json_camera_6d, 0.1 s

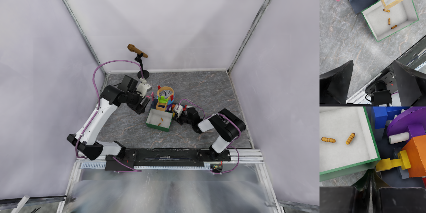R 102 85 1024, -75 -18 63, 51 -76 40, 2. L -117 2 799, 39 11 91, 71 60 -37, 70. Camera 971, -5 -50 -87
{"right": {"position": [0.102, 0.085, 1.024], "rotation": [-0.410, -0.625, -0.665, 0.513, -0.760, 0.398], "gripper": 0.002}, "left": {"position": [-0.117, 0.002, 0.799], "rotation": [0.586, -0.795, -0.155, 0.710, 0.596, -0.374], "gripper": 0.070}}

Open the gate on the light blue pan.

{"right": {"position": [0.104, 0.083, 1.026], "rotation": [-0.419, -0.617, -0.666, 0.511, -0.767, 0.388], "gripper": 0.001}, "left": {"position": [-0.117, 0.002, 0.799], "rotation": [0.586, -0.795, -0.155, 0.710, 0.596, -0.375], "gripper": 0.071}}
